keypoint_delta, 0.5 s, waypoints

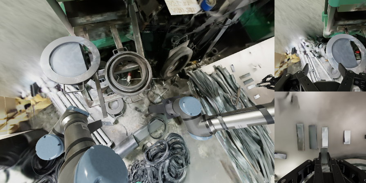R 1145 665 217, 1 100 0, 37 0 -93, 20. L -507 354 173, -10 90 43, 97 -1 26, 88. Camera 759, 12 97 20, 99 -12 0

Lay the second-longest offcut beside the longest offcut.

R601545371505500479491500517
